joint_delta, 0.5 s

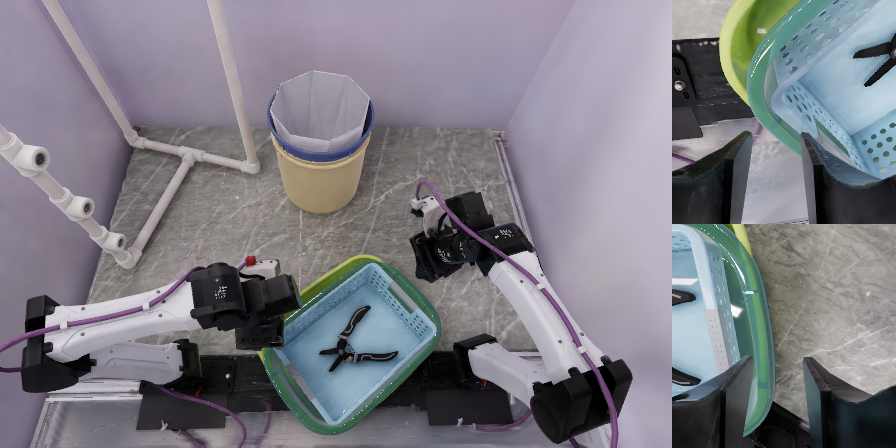R joints 16 60 55 -59 -14 -12, 191 -213 154, 35 36 -87, 55 -83 -12, 39. L joints -74 65 61 -76 -7 -74, 36 117 156, 16 -15 -98, -1 -99 15, 36. Camera -170 16 954, 51 -4 -86, -2 -100 3

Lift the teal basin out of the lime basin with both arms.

R518511491483480479499 L508410461449517422500
